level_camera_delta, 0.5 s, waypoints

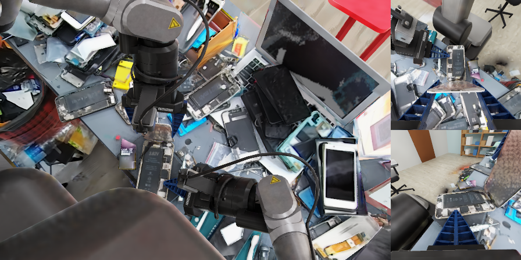R -65 886 138, -84 50 22, 25 0 97, 0. L -92 792 248, -7 83 -55, -99 0 12, 78. Camera 912, 0 95 30, 100 0 0

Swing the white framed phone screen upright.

R500500500500500500500 L502499504498500500520
